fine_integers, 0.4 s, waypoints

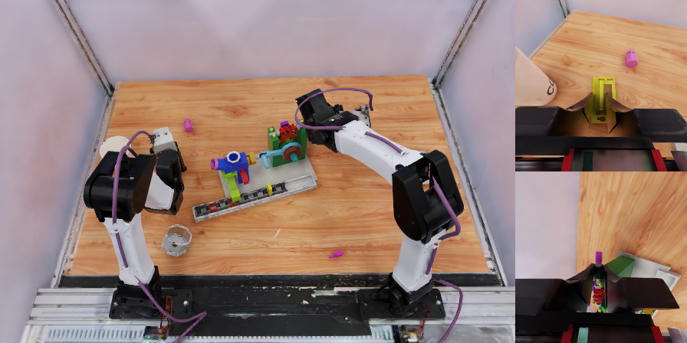R 458 -119 150, 72 -22 -66, -69 -23 -68, 18. L 435 317 30, 90 31 -29, 32 -95 -1, 26. Camera -179 3 955, 51 4 -86, 1 -100 -4
45767,-11884,15026,-19544,16952,-10703,1793,43494,31718,3039,-23436,-3827,-17337,2554

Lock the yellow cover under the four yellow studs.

45575,-12284,13859,-20041,17102,-10236,0,44328,31621,3438,-23365,-3833,-17468,2502
